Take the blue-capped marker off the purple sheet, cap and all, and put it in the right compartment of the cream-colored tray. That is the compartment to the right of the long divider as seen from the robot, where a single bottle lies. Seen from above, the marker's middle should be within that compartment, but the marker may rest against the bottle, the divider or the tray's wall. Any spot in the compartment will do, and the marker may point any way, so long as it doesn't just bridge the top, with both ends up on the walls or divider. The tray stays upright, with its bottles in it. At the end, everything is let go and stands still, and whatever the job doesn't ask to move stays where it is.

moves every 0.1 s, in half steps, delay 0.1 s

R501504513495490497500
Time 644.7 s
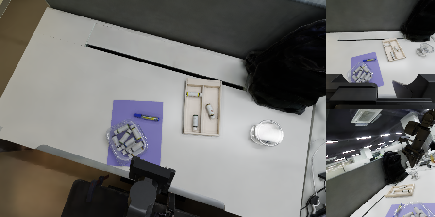C577 R491656239523568570595500468074

R503508523490478491500
R503516538482464488500
R500532545477454486500
R498544545472448487500
R495548540470444487500
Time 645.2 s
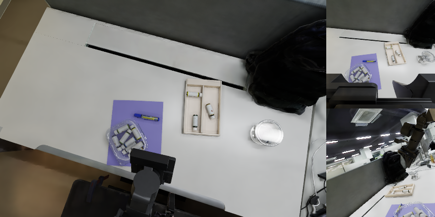C577 R493655246519568571598493481074

R493552537470442487500
R491554537470442487500
R489560537472440489500
R487564536472438489500
R487568536473438492495
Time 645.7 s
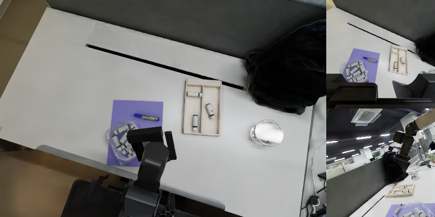C577 R495661259503575566597481516074

R485570536475438492495
R485574538477436495500
R483578537479436495500
R481582537481436495500
R480584534482436498500
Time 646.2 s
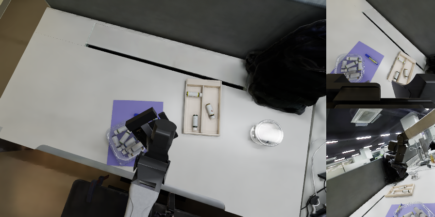C577 R496669270489579560586477546070

R478588534486436499495
R477590536487434501495
R474596533489434504495
R471600534491434504500
R467606527492436506495
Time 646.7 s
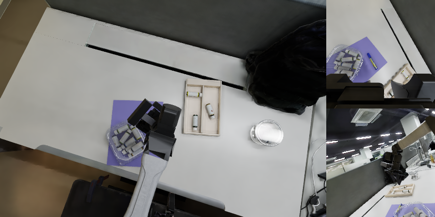C577 R495681281473581551563475574061

R465606525494438507500
R469584509492452506500
R468584507494454509495
R467580502496458509495
R468584507497458512500
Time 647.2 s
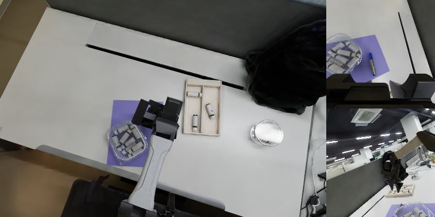C577 R493695289459581543538473588053

R468588497493464513500
R470580489491472512500
R473568483489478510500
R475556482489482510500
R477552484489484510500
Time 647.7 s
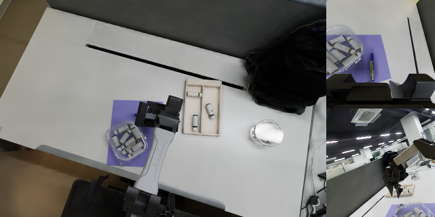C577 R491704292451579537524471593054

R477554482489486510500
R478554480488488509500
R478556478488488509500
R478556478488488509500
R478550478488490509500
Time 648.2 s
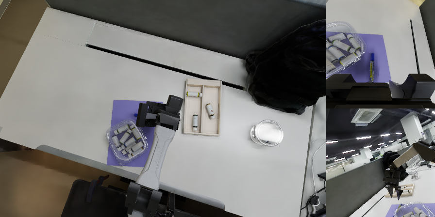C577 R490708293448578535519470594054

R480542479488492509500
R482536479488494509500
R482534479488494507500
R483536477486496507500
R483538475486496509500
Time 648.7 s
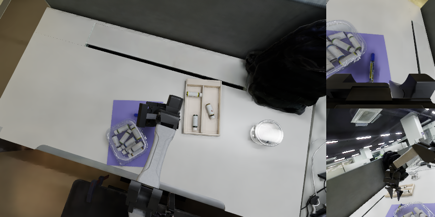C577 R490709293447577534517470594054

R485534478486496507500
R488522483491498504500
R494504492
R496494501
R496494501
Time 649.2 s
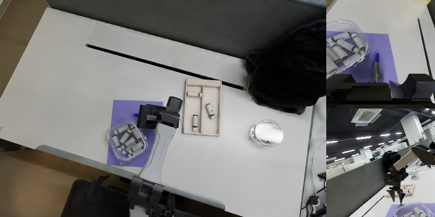C577 R488714290444578528517477596054

R498494501
R498494500
R500494500
R502494500
R502494500
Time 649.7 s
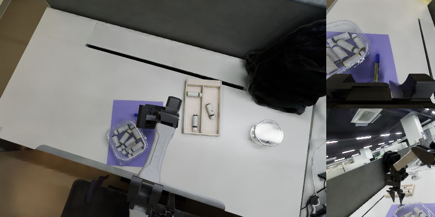C577 R487714290444578528516477596054

R502494500
R501494502
R503490505
R504486507
R504486507
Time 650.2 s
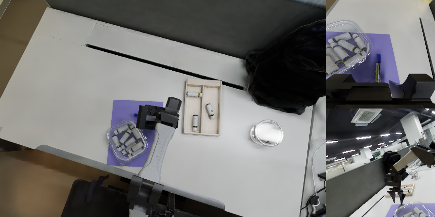C577 R487715289443578527516479596054

R504488507
R503490507
R503494505
R503498505
hold
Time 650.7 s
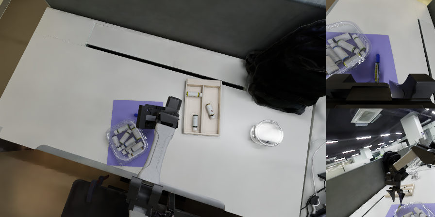C577 R487714290444578528516477596054

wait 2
R496506501
R492510500498500501500
R488512499
R484516496
R480520497
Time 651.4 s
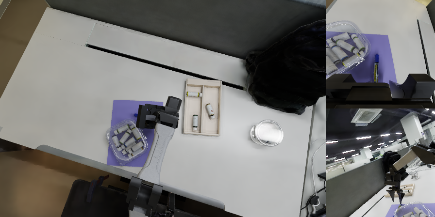C577 R487714291444577529516476596054

R481520495493502503500
R482518496493502503500
R484518496493502503500
R487520495493502503500
R485526492493502503500
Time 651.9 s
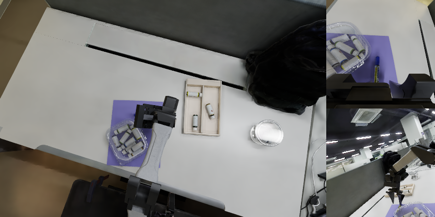C577 R484715291443577528516477596054

R483530492493502503500
R484532490491502502500
R488528491491502502500
R492528492493502503500
R494532490491502502500
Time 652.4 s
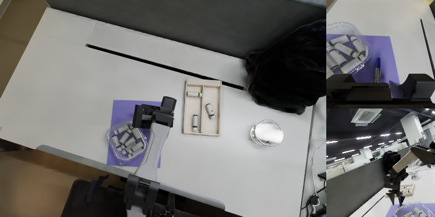C577 R483717291443578527516478596054

R495538488489502504500
R493540486489502504500
R493544486489502504500
R493550484487502503500
R492556482486500505500
R492558480485500505500
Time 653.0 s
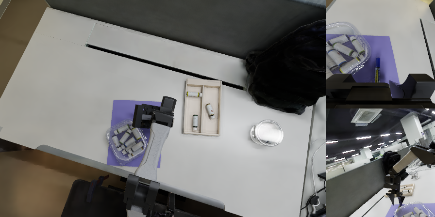C577 R483717291443577528517478596054

R493562478485500505500
R491568477483500504500
R491570475483500504500
R491572475482500506500
R491572475482500506500
R491570475483500504500
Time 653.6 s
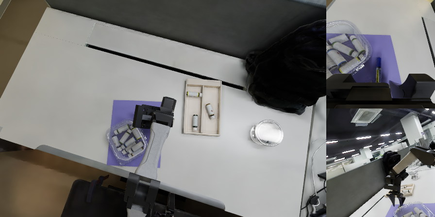C577 R482720290443578526517480597054

R491568475483500504494
R491568475483500504494
R491568475483500504500
R490570473483500504500
R490570473483500504500
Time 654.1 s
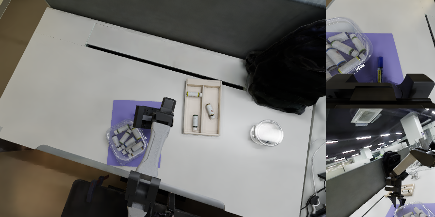C577 R482722289442578525517482597049

R490574471480500506500
R489578469480500506495
R500500500500500500495
R500500500
hold
hold
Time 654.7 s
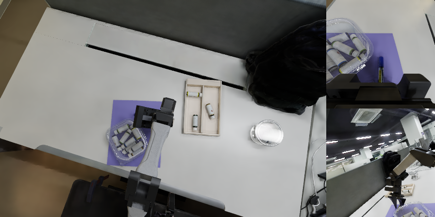C577 R482723289442578524518483597042

R499522494496500501484
R497538487491500502484
R497540487491500502488
R497540487491500502500
R497540485491500502493
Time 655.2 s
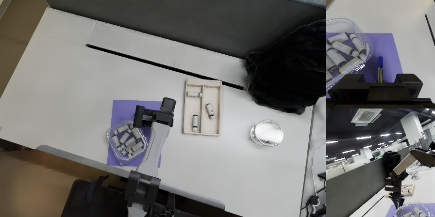C577 R482722289442578525518482597023

R497542485489500502500
R496542483489500502486
R496540483489500502488
R496542483489500502492
R495540485489500502493
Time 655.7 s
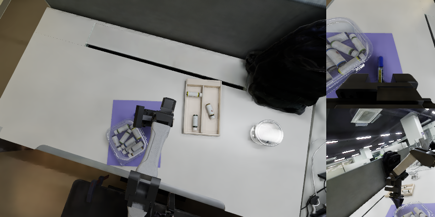C577 R482723290442578525517482597016

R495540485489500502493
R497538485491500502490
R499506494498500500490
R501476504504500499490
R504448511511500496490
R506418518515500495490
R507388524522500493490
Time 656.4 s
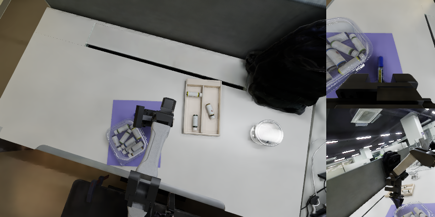C577 R482723290442578525518482597016

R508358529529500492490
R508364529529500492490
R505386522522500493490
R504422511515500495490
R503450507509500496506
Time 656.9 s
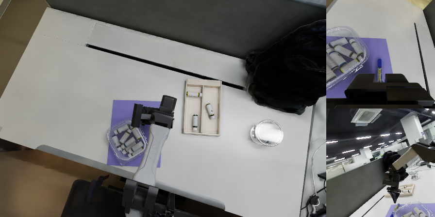C577 R483711293444577532517473595001

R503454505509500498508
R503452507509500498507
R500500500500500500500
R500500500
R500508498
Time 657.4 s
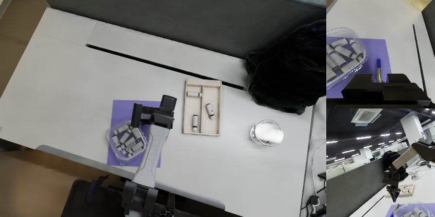C577 R483709293444576533517472594007

R500508498
R500512502498500500540
R501516506500498500540
R500520508500498500533
R499524512500498500511
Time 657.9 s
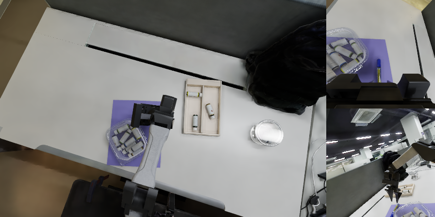C577 R483709293444576533517472594052

R501528515
R500530516
R500538516
R499546514498496501500
R497548514
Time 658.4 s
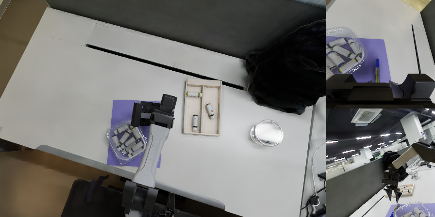C577 R483709294445576534517470594052

R497548512
R496548509496496501500
R496544509
R494544507496496501500
R494548501493496503500
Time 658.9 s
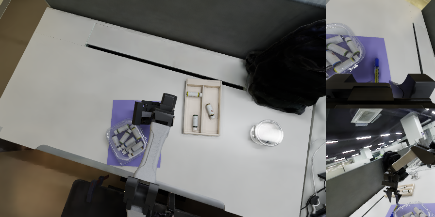C577 R484712296444576533517471594052

R494546499493496503500
R495548497493496503500
R495550495493496503500
R495550495493496503500
R494554492491496504500
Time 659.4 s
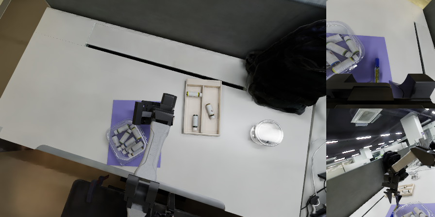C577 R483714296444576532516472595052

R494556490491496504500
R494554492491496504500
R494550492491498504500
R494550492491498504500
R494548492491498504500
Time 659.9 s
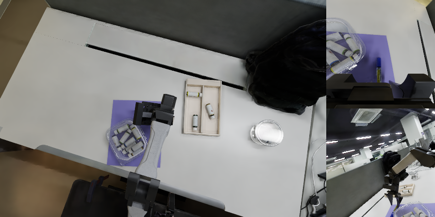C577 R483718295444577530516474595052

R494550490491498504500
R494552490491498504500
R494550490491498504500
R494552490491498504500
R495554488491498504500
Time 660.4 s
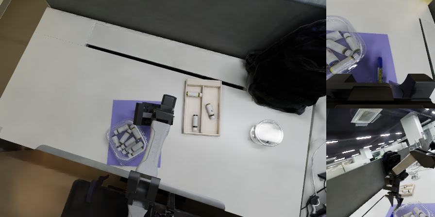C577 R483720295443577529516476596052

R494552490491498504500
R493554488491498504500
R493556488491498504500
R493556488489498504500
R493562486489498504500
R492568484486498505500
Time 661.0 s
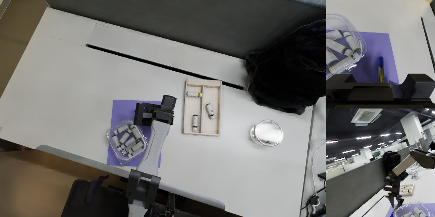C577 R483722294443577528516477596052

R500500500500500500500
hold
hold
hold
R499514496498500501474
R497520493496500501474
